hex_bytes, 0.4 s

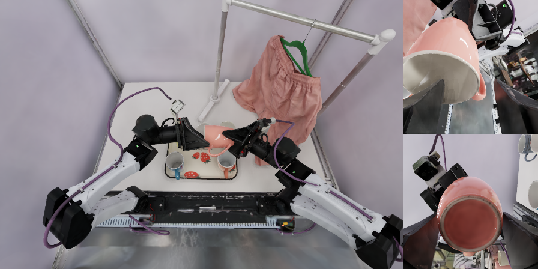R 71 560 301, -79 1 62, 1 100 0, 76. L -3 542 281, 99 -4 9, 2 -78 -62, 60. Camera 856, -2 87 49, 100 3 0

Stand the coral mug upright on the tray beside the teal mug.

8018048028008008009547F17F784C80C8037F6468
